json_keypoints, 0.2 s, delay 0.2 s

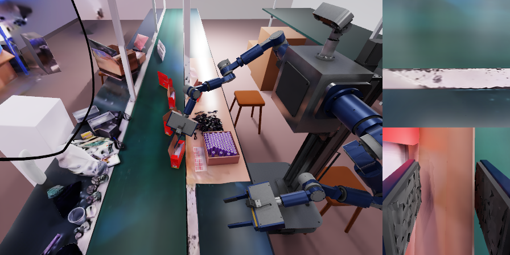R 620 -21 119, 43 40 -80, 90 -23 37, 29. L 386 394 177, 92 0 -38, 1 -100 1, 86. Camera 542 711 887, -3 -75 -66, -100 3 0
{"right": {"points": [568.3, -69.3, 215.2, 598.3, -15.1, 109.4, 642.7, -26.3, 127.8]}, "left": {"points": [275.2, 393.6, 222.7, 386.4, 340.7, 177.3, 385.7, 446.7, 175.9]}}

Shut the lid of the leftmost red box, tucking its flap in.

{"right": {"points": [551.8, -65.1, 217.2, 601.2, -15.5, 118.3, 629.6, -22.8, 134.5]}, "left": {"points": [275.3, 393.6, 222.9, 386.4, 340.7, 177.3, 385.8, 446.7, 176.1]}}
